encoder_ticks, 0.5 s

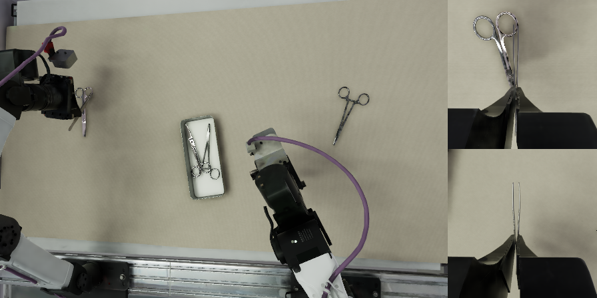R joints 26 75 41 -17 2 -1, 285 -174 85, 58 25 -78, 43 -90 3, 5. L joints 3 125 102 -57 2 11, 427 332 60, 18 -3 -98, -14 -99 0, 4. Camera 306 -198 865, 3 18 -98, 0 -98 -18
2339,2900,2515,1851,2066,2036,5,2087,3472,3210,1394,2072,2178,4

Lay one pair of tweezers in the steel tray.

2209,2992,2374,2188,2082,2075,4,2087,3467,3254,1354,2072,2177,0
